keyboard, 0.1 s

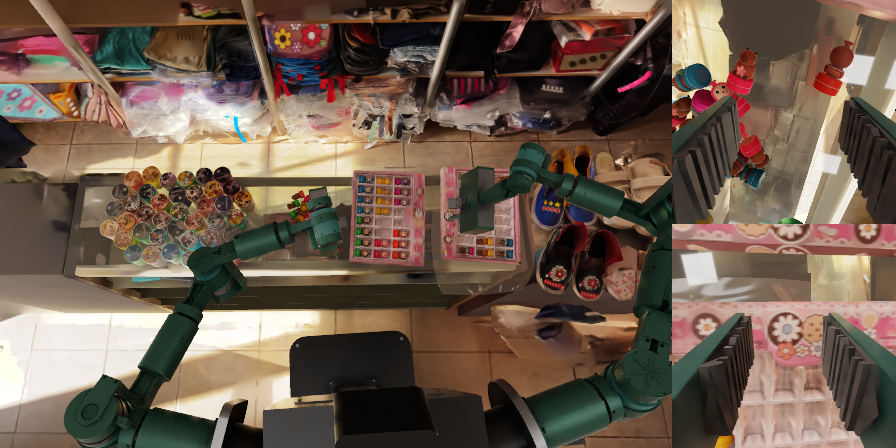R 309 1171 407, -21 97 14, 6 -13 99, 34. L -34 1181 352, 2 99 10, 19 9 -98, 49. Camera 1272, -1 95 30, 100 1 0

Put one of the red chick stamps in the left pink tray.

L> a1 f6 w3 i1 q5 l4
